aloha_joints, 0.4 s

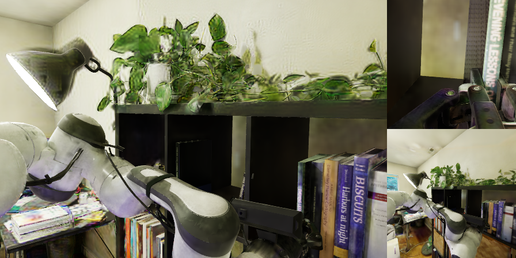R joints 51 89 -65 -137 -152 85 68, 615 -225 105, 98 5 18, 4 -100 6, 14. Camera 23 -448 346, 72 69 -7, 70 -72 1
[0.886, 1.556, -1.128, -2.387, -2.660, 1.488, 1.190, 0.16]

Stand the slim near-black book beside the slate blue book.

[0.863, 1.533, -1.103, -2.381, -2.623, 1.484, 1.190, 0.34]
